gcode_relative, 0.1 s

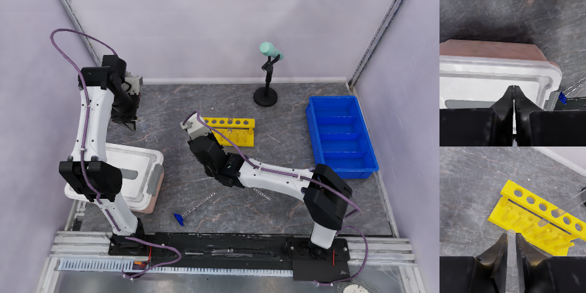R 324 78 203, 90 30 -31, 38 -89 25, 10. L 335 311 247, 24 -1 -97, -7 -100 0, 0. Camera -154 -13 967, 50 4 -87, 3 -100 -4

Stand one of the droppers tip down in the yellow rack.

T1 G91 G1 X11.3 Y2.3 Z-4.6 A2.2 B-1.9 C-2.3 S0.0
